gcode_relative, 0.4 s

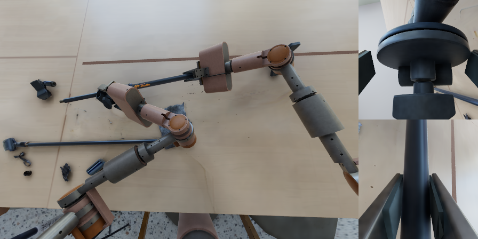R 645 44 103, 15 78 -61, 87 19 46, 20. L 543 307 150, 41 82 -39, -40 -23 -89, 78. Camera 354 51 613, 23 4 -97, 1 -100 -4

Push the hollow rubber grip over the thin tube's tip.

T1 G91 G1 X-0.8 Y1.1 Z0.9 A0.0 B0.0 C0.0 S0.6
T2 G91 G1 X-53.6 Y-14.2 Z21.5 A-5.0 B-4.9 C2.6 S78.0
